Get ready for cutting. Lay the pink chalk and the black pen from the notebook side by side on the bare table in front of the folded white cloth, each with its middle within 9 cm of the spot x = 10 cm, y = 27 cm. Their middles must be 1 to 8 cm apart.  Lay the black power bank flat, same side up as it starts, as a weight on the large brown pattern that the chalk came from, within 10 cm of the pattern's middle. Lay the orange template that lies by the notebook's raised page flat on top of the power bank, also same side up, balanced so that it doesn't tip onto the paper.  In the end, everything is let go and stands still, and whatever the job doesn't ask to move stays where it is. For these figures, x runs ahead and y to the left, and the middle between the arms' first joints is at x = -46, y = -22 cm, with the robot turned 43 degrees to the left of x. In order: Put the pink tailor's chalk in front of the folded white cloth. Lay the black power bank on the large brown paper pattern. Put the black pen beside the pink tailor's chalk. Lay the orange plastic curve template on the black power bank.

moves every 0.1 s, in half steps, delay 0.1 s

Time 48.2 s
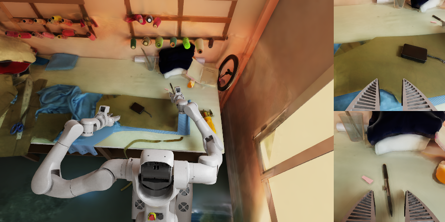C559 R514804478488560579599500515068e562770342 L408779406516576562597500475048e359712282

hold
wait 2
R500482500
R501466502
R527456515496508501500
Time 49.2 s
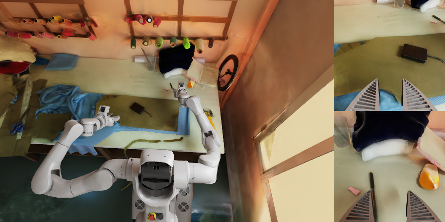C559 R526797483498566575600501501072e557764350 L408779406516576562597500475048e359712282

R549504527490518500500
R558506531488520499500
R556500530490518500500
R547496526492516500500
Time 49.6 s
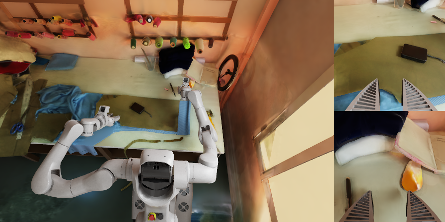C559 R536799488507572569599501489072e551757357 L408779406516576562597500475048e359712282

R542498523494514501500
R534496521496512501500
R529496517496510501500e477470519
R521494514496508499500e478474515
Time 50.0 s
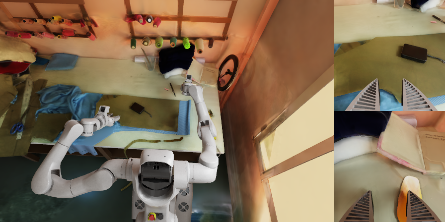C559 R543800491513575565598501480072e549751361 L408779406516576562597500475048e359712282

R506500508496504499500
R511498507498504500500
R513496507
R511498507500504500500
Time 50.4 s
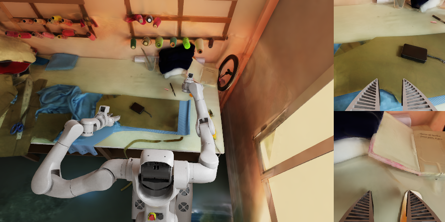C559 R546800493515577563597500477072e546747363 L408779406516576562597500475048e359712282

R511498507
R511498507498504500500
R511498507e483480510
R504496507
